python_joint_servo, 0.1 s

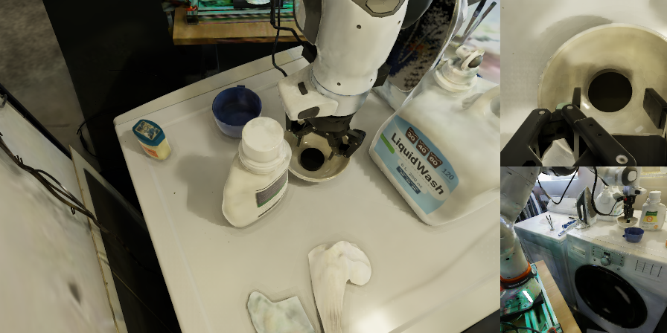R joints 3 39 4 -75 -3 115 38, 728 70 45, -2 -1 -100, 52 85 -2, 61. Camera 1047 -65 595, -46 1 -89, 4 100 -1
arm.servo_j([0.047, 0.675, 0.069, -1.315, -0.047, 1.999, 0.659])
arm.gripper.move(0.061)

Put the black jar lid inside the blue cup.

arm.servo_j([0.047, 0.682, 0.069, -1.351, -0.047, 2.062, 0.657])
arm.gripper.move(0.060)
